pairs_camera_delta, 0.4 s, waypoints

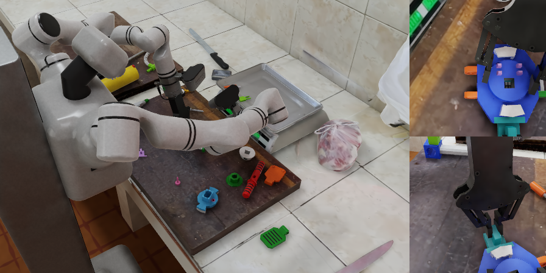R 5 -8 1382, -54 21 81, 64 -53 56, 51. L -64 -25 1411, 23 78 58, -42 62 -67, 10. Camera 1010, 0 -73 -68

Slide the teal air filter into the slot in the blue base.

R: position x=+0 y=+0 z=+0 rotation rx=+0.0 ry=+0.1 rz=+0.0 grip=-15 | L: position x=+7 y=+2 z=-3 rotation rx=-0.1 ry=+0.2 rz=+0.0 grip=-10
